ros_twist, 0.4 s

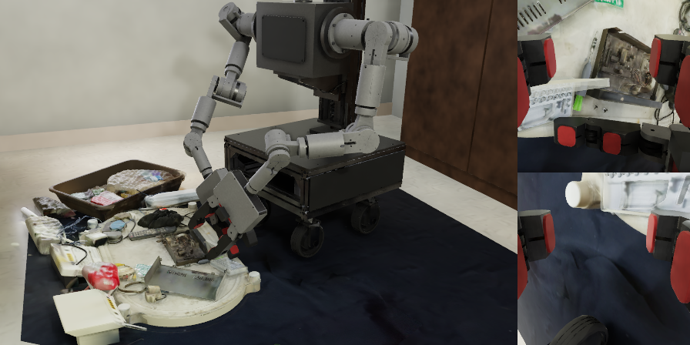R 429 108 74, -2 67 -74, 8 -74 -67, 106. L 563 70 135, 24 -60 -76, 3 -78 63, 106. Base. Camera 1363 1432 953, -57 -75 -34, -80 61 0

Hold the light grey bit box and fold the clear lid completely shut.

right_twist: {linear: {x: 0.000, y: 0.000, z: 0.000}, angular: {x: 0.00, y: 0.00, z: 0.00}}
right_gripper: {position: 0.106}
left_twist: {linear: {x: -0.048, y: -0.007, z: 0.007}, angular: {x: 0.00, y: 0.00, z: 0.00}}
left_gripper: {position: 0.106}
cmd_vel: {linear: {x: 0.000, y: 0.000}, angular: {z: 0.000}}
